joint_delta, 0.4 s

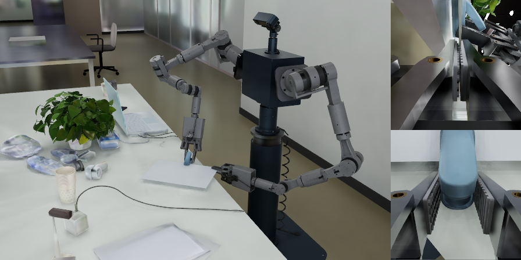R joints -26 79 17 -105 47 75 51, 338 -44 29, 23 28 -93, 78 -62 0, 27. L joints 101 95 -45 -78 4 -32 -93, 256 73 16, 53 -85 0, 0 0 100, 1. Camera 940 1676 840, -32 -88 -34, -94 34 0

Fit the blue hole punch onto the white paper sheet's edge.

R500500500500500500502515 L501500500501500499500529
